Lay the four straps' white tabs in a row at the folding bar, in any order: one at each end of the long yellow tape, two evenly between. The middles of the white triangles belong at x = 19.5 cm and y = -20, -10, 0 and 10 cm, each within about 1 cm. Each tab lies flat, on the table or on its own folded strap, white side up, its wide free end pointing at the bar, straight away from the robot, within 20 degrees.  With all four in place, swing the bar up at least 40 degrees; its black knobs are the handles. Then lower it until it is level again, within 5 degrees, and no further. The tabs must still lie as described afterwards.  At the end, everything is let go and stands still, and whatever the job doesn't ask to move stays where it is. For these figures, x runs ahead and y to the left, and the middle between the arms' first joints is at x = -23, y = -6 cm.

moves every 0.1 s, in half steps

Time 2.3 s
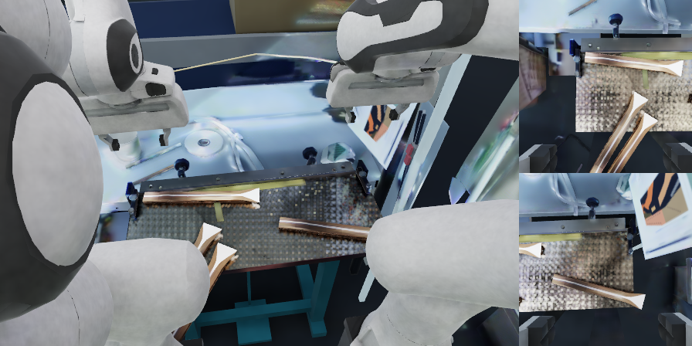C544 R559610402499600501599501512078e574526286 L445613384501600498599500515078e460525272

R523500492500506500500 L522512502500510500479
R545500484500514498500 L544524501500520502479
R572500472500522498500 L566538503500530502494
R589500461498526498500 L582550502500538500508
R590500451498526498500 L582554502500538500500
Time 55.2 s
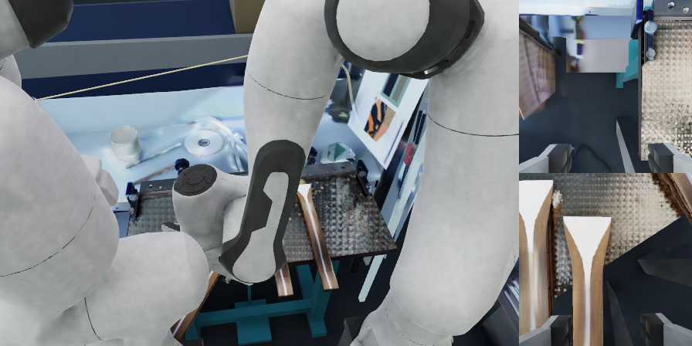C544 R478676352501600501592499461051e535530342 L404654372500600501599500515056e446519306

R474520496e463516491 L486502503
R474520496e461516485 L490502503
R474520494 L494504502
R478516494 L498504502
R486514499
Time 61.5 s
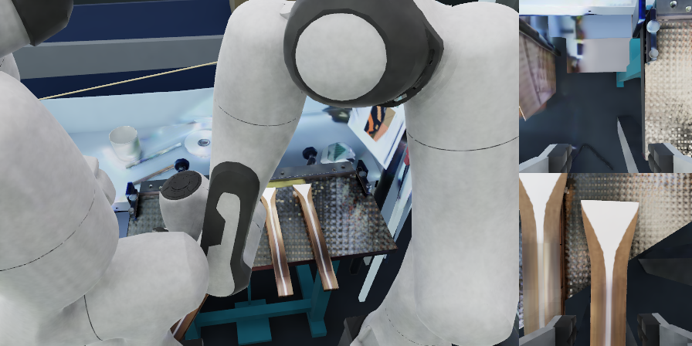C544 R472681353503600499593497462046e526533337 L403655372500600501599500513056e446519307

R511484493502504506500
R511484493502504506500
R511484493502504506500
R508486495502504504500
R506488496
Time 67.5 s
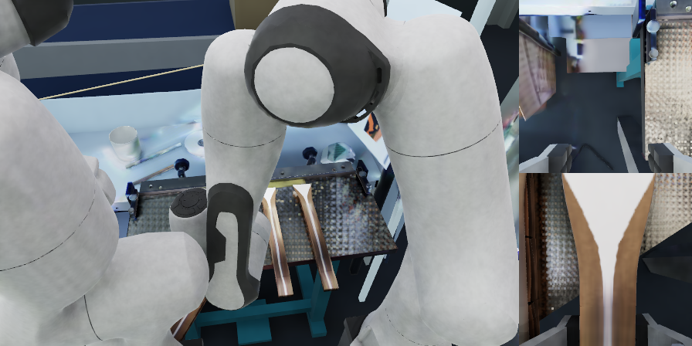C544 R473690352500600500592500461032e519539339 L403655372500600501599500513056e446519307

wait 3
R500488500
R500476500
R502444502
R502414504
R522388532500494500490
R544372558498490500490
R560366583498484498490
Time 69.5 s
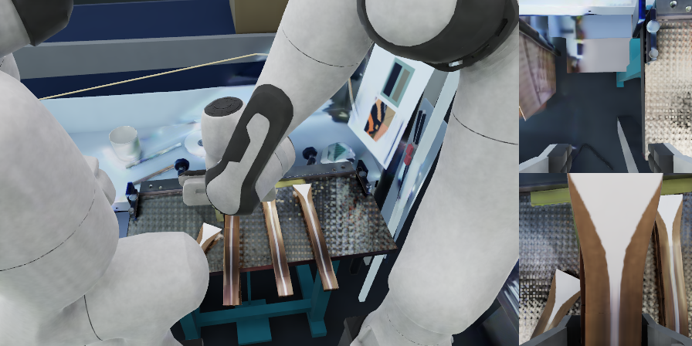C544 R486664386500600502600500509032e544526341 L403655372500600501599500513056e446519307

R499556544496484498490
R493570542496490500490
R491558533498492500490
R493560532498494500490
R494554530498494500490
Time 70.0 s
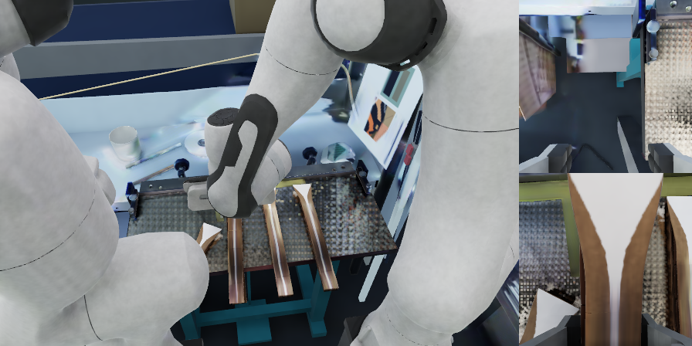C544 R486675392500600500599500512032e538532350 L403655372500600501599500513056e446519307

R494550526
R494538520
R497534516
R497530514
R497526514
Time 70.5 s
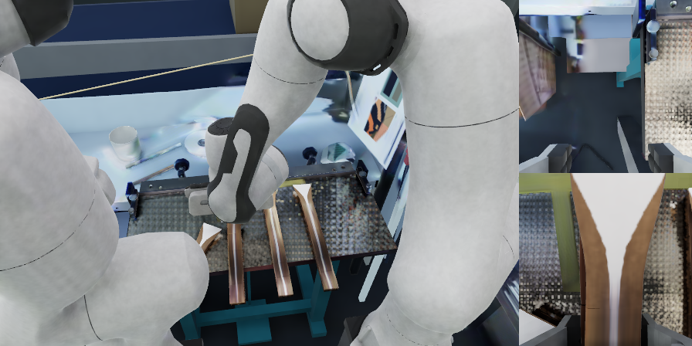C544 R485682394501600500599499512032e533537356 L403655372500600501599500513056e446519307

R497522514
R497520514
R497520512
R499518512
R499514512
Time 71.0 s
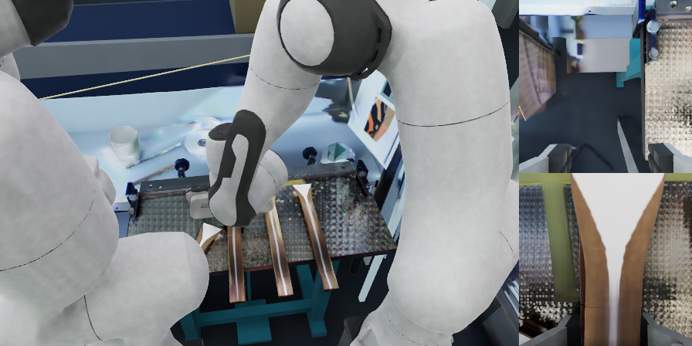C544 R485686395501600500599500513032e531539358 L403655372500600501599500513056e446519307

R499508510
R497504510
R497500508
R497498508
R499498508
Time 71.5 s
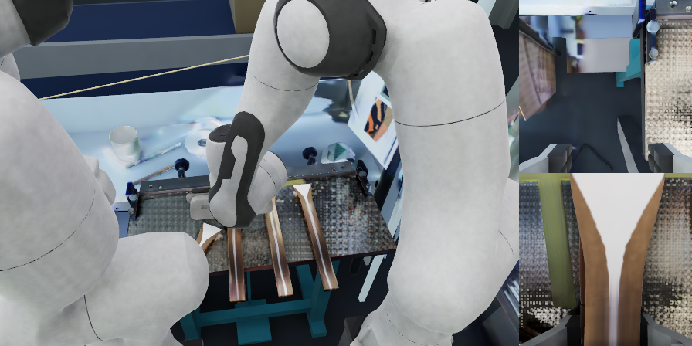C544 R485687395501600499599499513032e530540359 L403655372500600501599500513056e446519307

R499498508
R500498506
R500498504
hold
hold
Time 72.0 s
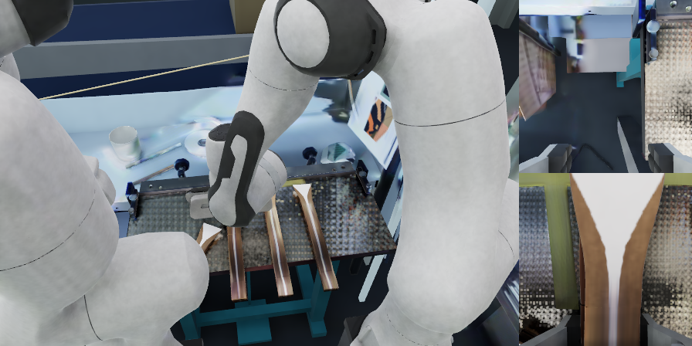C544 R485687396500600500599500515032e530540359 L403655372500600501599500513056e446519307

hold
hold
R502500500500500500527
R502500500500500500527
R502500500500500500521
hold
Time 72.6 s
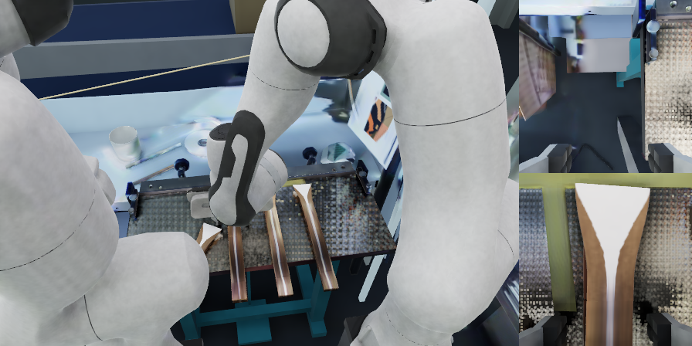C544 R485687396500600500599500515058e531540359 L403655372500600501599500513056e446519307

hold
R498500496
R498500496
hold
R498498496
R498494496
R498482496
R498470498
R498438496
R500406496
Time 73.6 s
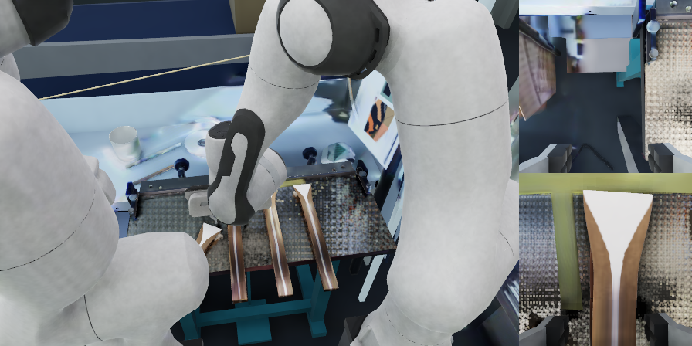C544 R484684396499600501599501516057e531539358 L403655372500600501599500513056e446519307

R488410469498514498500
R476424444498526498500
R472448426498532498500
R465476411496536498500
R461494409496540498500
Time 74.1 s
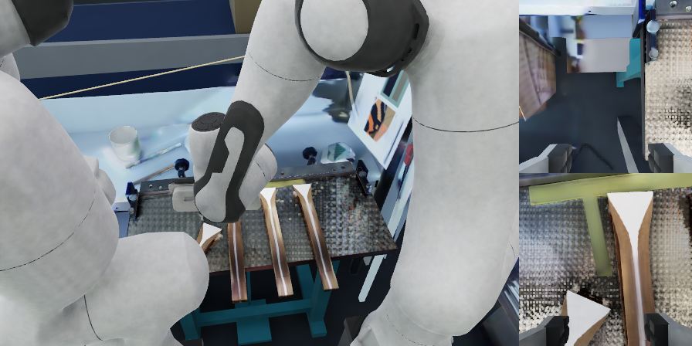C544 R477675388499600501600501503057e533533350 L403655372500600501599500513056e446519307

R459502410496542498500
R458506416498544498500
R460508427498542498500
R465512439498538498500
R470512451498532498500
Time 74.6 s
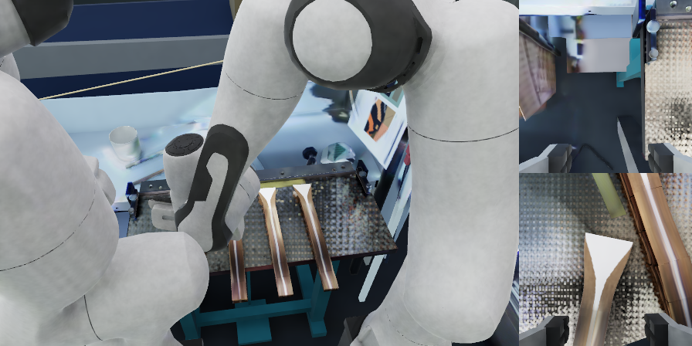C544 R468676372499600500598501482057e529534344 L403655372500600501599500513056e446519307

R480510472500524498500
R481510480500522498500
R481510484500520500500
R481508484500518500500
R481508484500516500500
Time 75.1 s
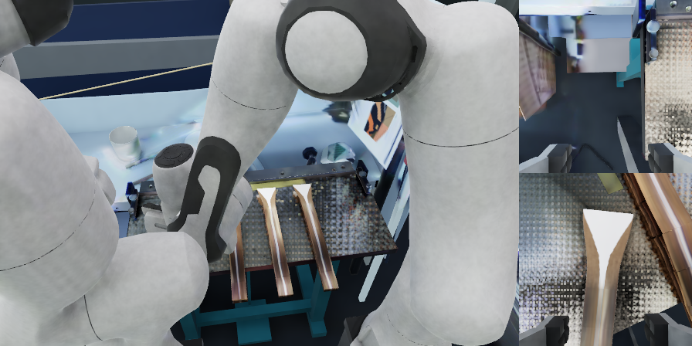C544 R465677368500600500596500473057e526535341 L403655372500600501599500513056e446519307

R483508487500516500500
R485508487500516500500
R485508487500516500500
R485506489500514500500
R489506493500512500500
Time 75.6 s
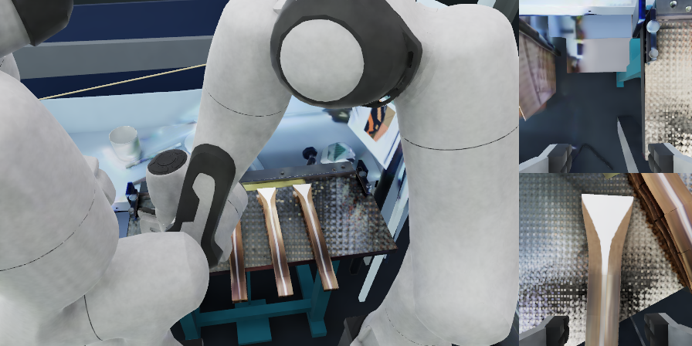C544 R463678364500600500595500468057e524535340 L403655372500600501599500513056e446519307

R492504497500510500500
R494504502500508500500
R496502502498508500500
R496502502498508500500
R496502502500508500500
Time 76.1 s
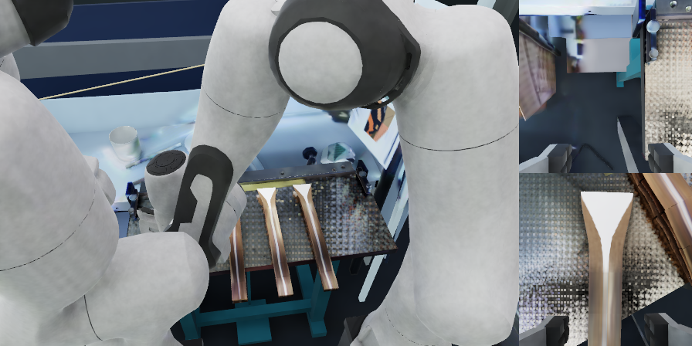C544 R462678364500600500594500466057e524536340 L403655372500600501599500513056e446519307

R496502500
hold
hold
hold
hold
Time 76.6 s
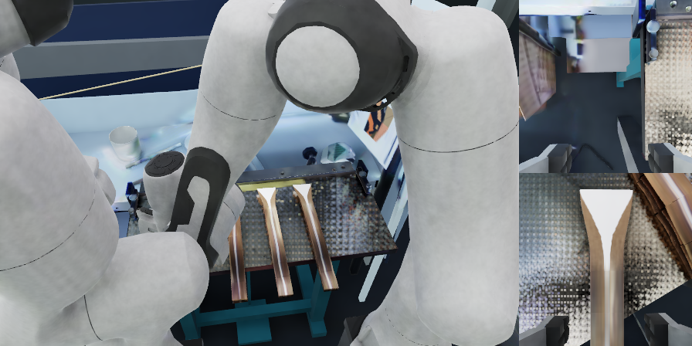C544 R462679364500600500593500464057e523536339 L403655372500600501599500513056e446519307

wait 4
R498514500
R496526502
R496532502
R494534502
R496532502
R496528502
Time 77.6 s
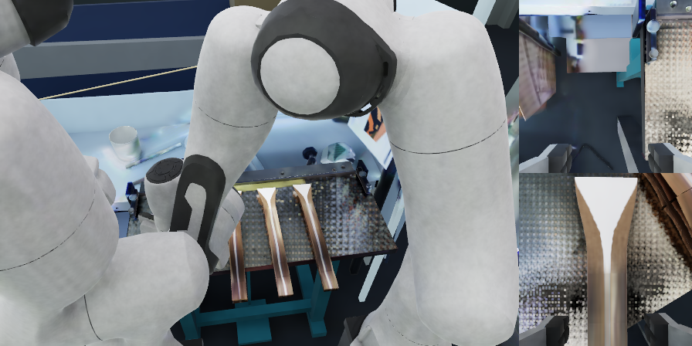C544 R462684364501600500593499464057e520539340 L403655372500600501599500513056e446519307

R496522502
R496520504
R496516502
R496514502
R496512502
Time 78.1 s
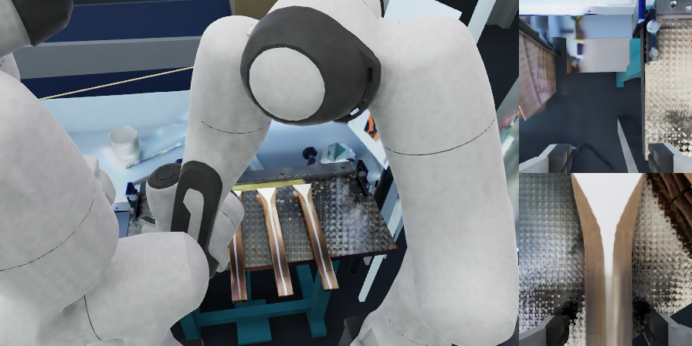C544 R462687364501600500593499464057e517541341 L403655372500600501599500513056e446519307

R496510502
R496508502
R498508502
R498506502
R498504500
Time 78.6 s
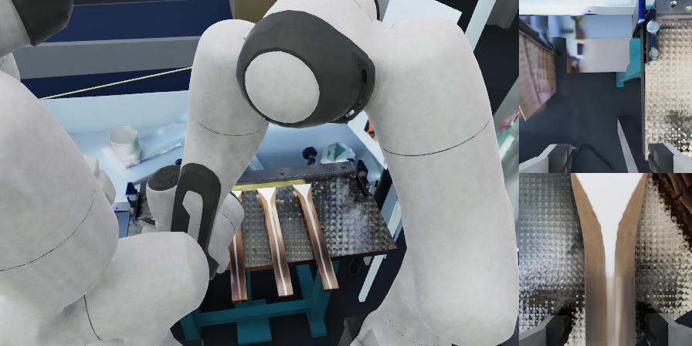C544 R462688364501600500593499464057e517542342 L403655372500600501599500513056e446519307

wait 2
R498504500
R498506502
R500506500
R500508500
R500508500
R500508500
R500508500
R500508500
R500508500
R500508500
R500508500
R500508500
R500508500500498500491
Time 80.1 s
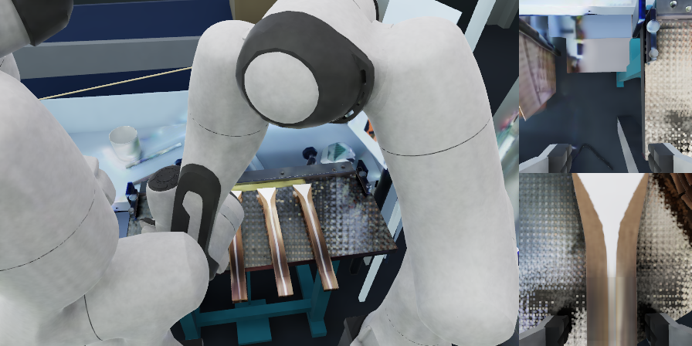C544 R461688364500600500593500464055e516542342 L403655372500600501599500513056e446519307

R500508500500498500491
R498508502500498500483
R500508500500498500483
R500500500500500500500
R500500500500500500510
